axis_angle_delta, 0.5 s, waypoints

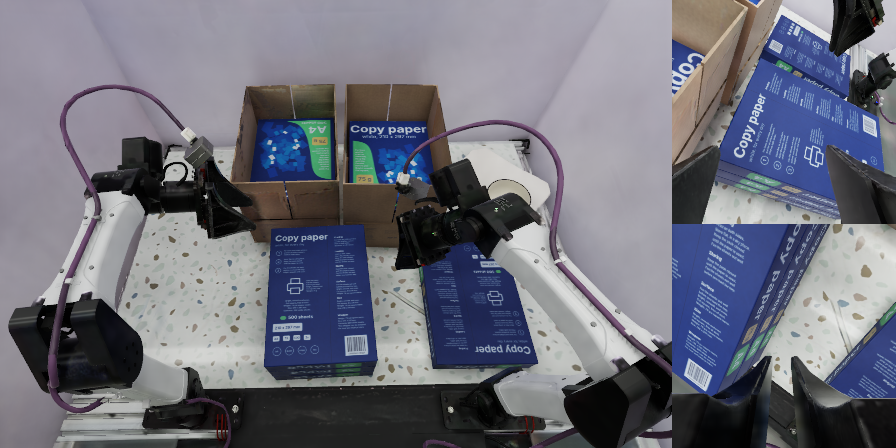R 244 -119 204, 26 53 -81, 49 -79 -36, 18. L 318 179 274, 21 -95 -22, -87 -28 40, 86. Camera -80 -1 851, 54 1 -84, 0 -100 -2

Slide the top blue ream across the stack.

right position: -1.2 2.7 -6.8; rotation: -0.06 0.48 -0.88 18.7; gripper: 1.3
left position: -2.1 2.7 -1.6; rotation: -0.31 0.80 0.51 15.9; gripper: 8.7
